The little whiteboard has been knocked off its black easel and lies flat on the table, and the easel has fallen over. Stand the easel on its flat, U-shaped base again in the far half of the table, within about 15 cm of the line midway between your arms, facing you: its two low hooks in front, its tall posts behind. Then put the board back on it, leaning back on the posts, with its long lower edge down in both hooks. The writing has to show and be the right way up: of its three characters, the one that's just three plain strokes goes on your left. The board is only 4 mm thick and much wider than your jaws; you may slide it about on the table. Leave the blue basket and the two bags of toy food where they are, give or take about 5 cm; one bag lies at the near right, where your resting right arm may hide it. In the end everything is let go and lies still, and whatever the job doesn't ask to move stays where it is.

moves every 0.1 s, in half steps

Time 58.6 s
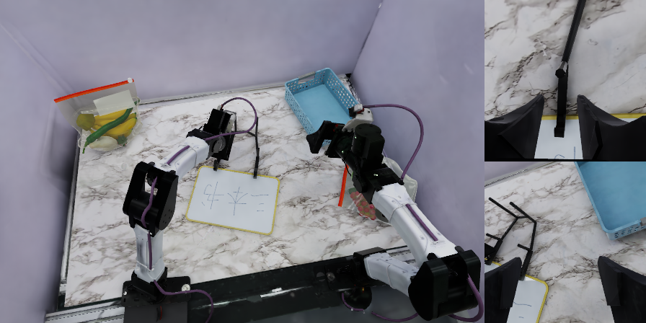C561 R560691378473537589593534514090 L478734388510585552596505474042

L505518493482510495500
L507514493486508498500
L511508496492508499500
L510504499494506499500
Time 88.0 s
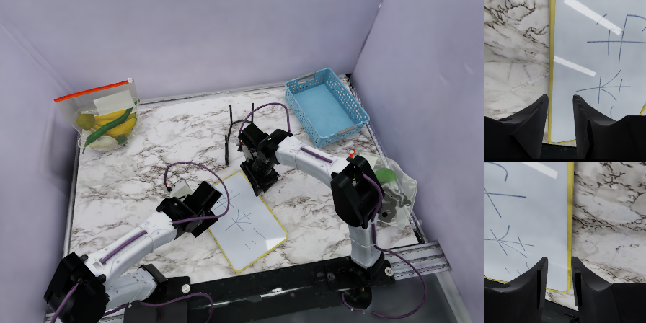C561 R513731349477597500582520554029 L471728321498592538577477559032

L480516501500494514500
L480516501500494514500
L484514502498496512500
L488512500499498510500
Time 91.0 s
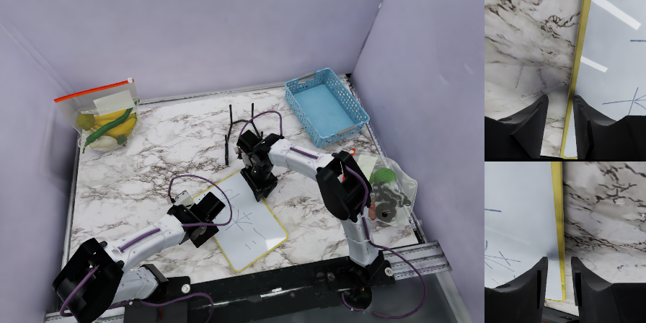C561 R514742348483598492582518554029 L471742315496596529578485561032

R506510487 L519504507501502492500
R506508489 L519504507501502492500
R503504492 L519504507501502492500
L517504507501502492500
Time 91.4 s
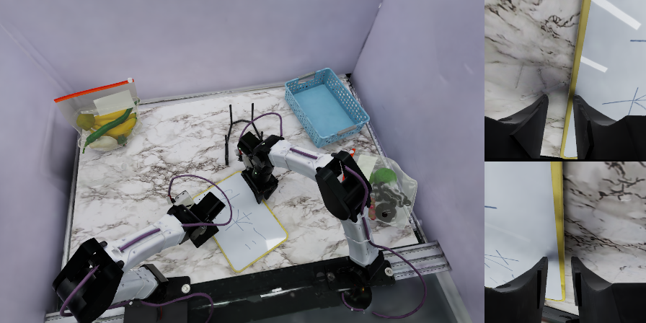C561 R515743347484598490582519554029 L471742315496596529578485561032

L519502507501502492500
R500498498 L508500501501500496500
R500496500 L498498498500500500500
R497496492 L509498507500500498500
R492496485 L519498519501500494500
R491496480 L530496529501502492500
R489496476 L534498531501502490500
R489496476 L536496531504502486500
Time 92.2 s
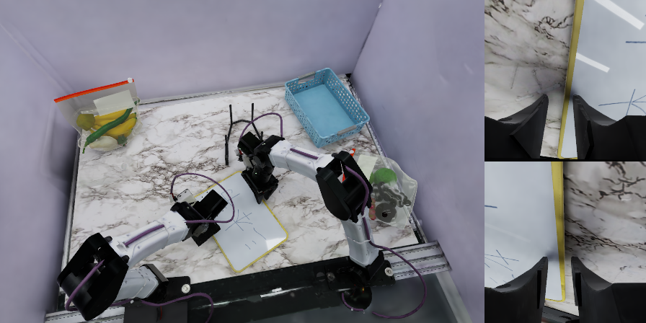C561 R515743346483598490582519554029 L472742316494596528578487561032

R485496476498500502500 L536494530506502485500
R485502476 L536496528507500483500
R483506477495502503500 L536498528507500483500
R481512475493502503500 L536500528507500483500
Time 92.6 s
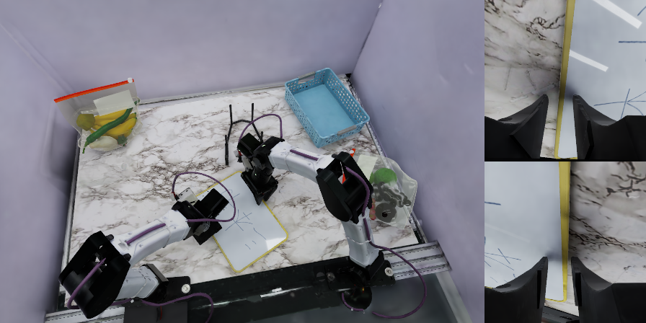C561 R515742346483598490581520555029 L473742317496596528578486561032

R481516475493500503500 L533502523507500483500
R474514470491500505500 L542498530509498479500
R468514467491500507500 L547492535511498477500
R465514465489500508500 L547490535512498475500
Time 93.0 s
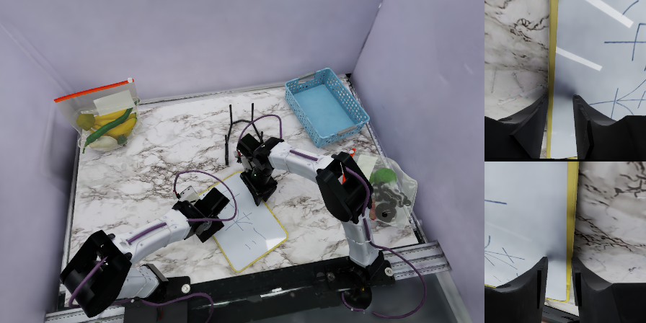C561 R514742345481598489581522555029 L475741319499595531578481560032

R470514469491500507500 L540492528509498479500
R468512469489500506500 L544488533511498477500
R466510467489500508500 L549484535512498475500
R463510464488500510500 L553482540514498474500
R461508464488500510500 L556480543514498472500
R457508461488500512500 L560476545516498470500
R455506461486500514500 L564474550517498468500
R455506461486500512500 L564474550519498468500
R455506461486500512500 L564474550519498468500
R455506461486500512500 L562474549519498468500
R455506461486500512500 L562474549519498468500
R455506461486500512500 L562474549519498468500
R455506461486500512500 L562474549519498468500
R455506461486500512500 L562474549519498468500
R455506461486500512500 L562474549519498468500
R455502463488500514491 L563470552519498466487
R457496463488500516491 L563464554521498465487
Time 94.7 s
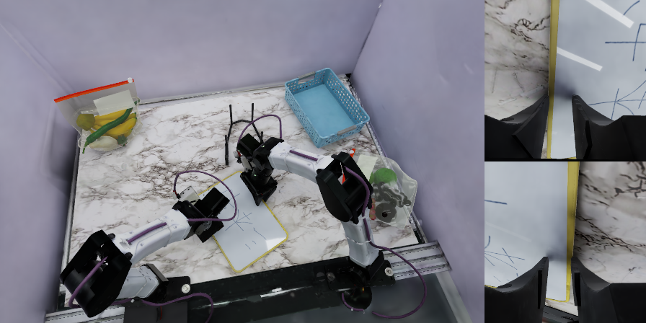C561 R514743345482598490581521555025 L475742319498595530578482561026

R459494464486500516486 L565462556524498463484
R457492459483500518491 L568458560528498462491
R457492459483502518494 L567458568528502462492
R458492457483506518500 L566458576528506464495
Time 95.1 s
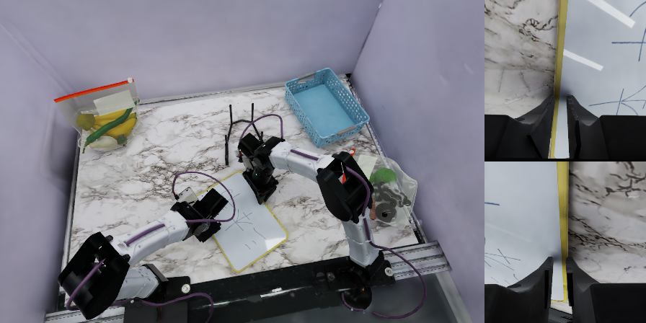C561 R515743346482598490582520554017 L474742318498595530578482560017

R459490460485514518500 L564460588528516464500
R463490464485522518500 L565460598527524466500
R469490465485534518500 L565462609529536468500
R473488466485542518500 L566462617531546470500
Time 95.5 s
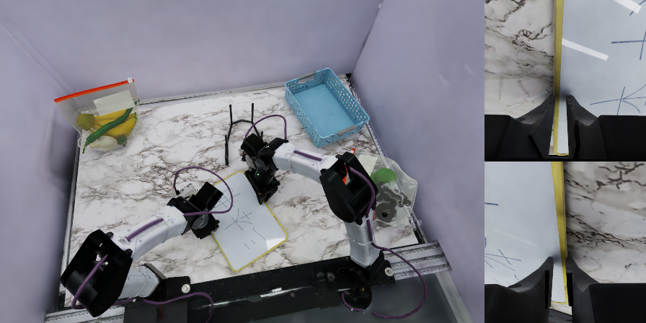C561 R516743346479598492586522547016 L473742320504597525583483554016

R479486465487550518500 L569464623532556472500
R481484465489554519500 L571466624532560472500
R481484461491556521500 L579468621532564472500
R481482461493556521500 L585472613533566470500
